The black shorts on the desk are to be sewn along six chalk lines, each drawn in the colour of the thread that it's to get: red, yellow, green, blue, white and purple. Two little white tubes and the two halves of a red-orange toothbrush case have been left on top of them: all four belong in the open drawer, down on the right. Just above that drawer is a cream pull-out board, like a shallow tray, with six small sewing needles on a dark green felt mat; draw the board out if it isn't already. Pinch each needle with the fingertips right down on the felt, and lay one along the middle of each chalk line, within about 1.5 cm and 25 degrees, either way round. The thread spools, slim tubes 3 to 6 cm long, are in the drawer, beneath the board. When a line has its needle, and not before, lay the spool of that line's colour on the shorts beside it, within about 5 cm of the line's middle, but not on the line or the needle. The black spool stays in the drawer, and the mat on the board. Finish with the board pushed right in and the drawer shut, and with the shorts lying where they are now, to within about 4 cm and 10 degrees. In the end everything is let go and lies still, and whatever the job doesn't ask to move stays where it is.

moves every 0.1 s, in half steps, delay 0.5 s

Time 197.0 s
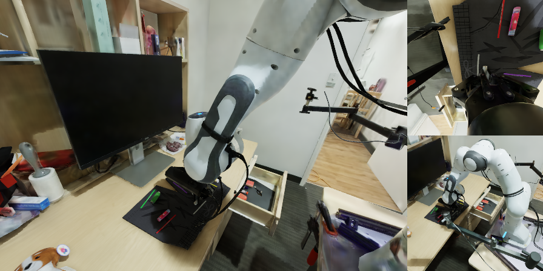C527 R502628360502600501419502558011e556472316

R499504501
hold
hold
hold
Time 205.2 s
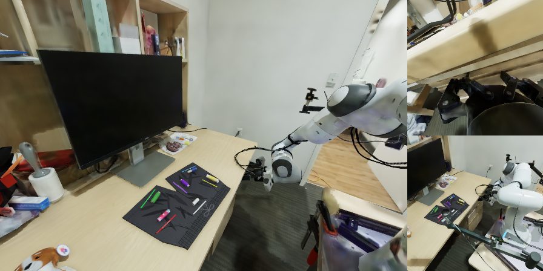C527 R555663441415538538551537578087e628533368

R491468510500500508500
R491468510500500508500
R491468510500500508500
R492468509500502508500
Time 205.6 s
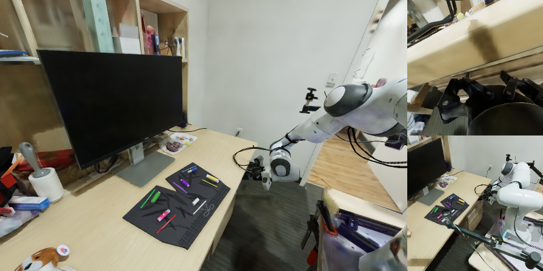C527 R554663442415538537550535579087e626533369

R492468509500502508500
R492468509500502508500
R492468509500502508500
R492468509500502508500
R492468509500502508500
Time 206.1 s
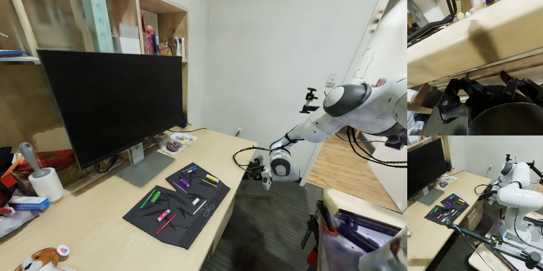C527 R554663442415538536550534580087e625533369

R506478500500502508500
R519488490500502508500
R533490481500502508500
R547490475499502507500
R545478473
R541468472
R521472476
R504488477
R493506475494498495500
R489518474494498495500
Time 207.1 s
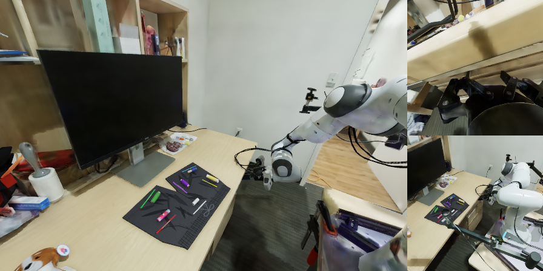C527 R556662442414536537549535580086e626532369

R487524475493498493500
R486528477494498492500
R486530482494498492500
R479530484494498492500
